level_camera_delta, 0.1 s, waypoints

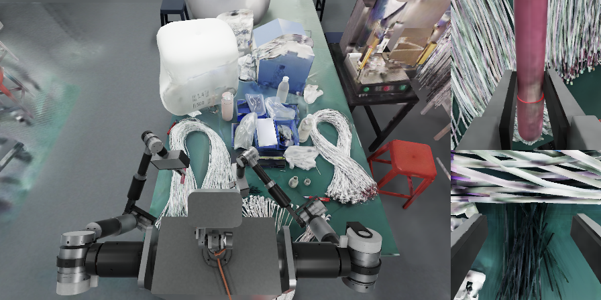R 69 1269 584, 0 100 0, -25 0 97, 49. L -204 1109 596, 34 94 -5, 93 -34 -12, 15. Camera 1301, 0 84 55, 100 0 0

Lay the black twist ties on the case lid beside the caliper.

R499502500500501500499 L500499499500500500496
